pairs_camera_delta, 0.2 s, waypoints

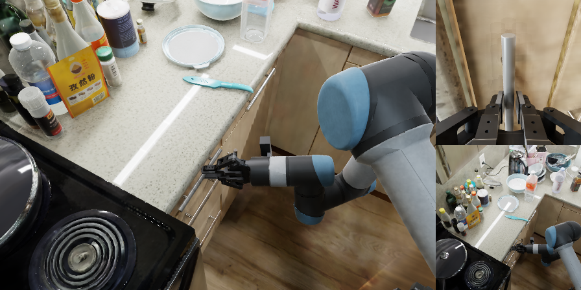R -20 71 848, -97 3 23, 19 65 74, 15. Camera 651, 0 -57 -82

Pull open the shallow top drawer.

position x=+2 y=-1 z=-1 rotation rx=+0.1 ry=+0.2 rz=-0.2 grip=-6
